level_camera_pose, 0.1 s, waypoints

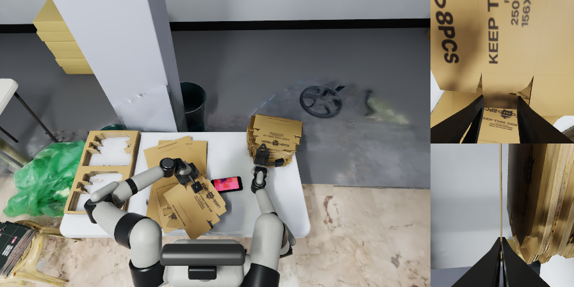R 236 1100 678, 22 9 97, -2 100 -9, 1. L -146 1121 492, 0 100 0, -82 0 -57, 39. Camera 1260, -1 85 53, 100 1 0
R559775419522509597498600491001 L463780373500600500418500443039

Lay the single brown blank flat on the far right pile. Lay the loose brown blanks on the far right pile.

R560779424522509597498600491000 L468779376500600500410500456027
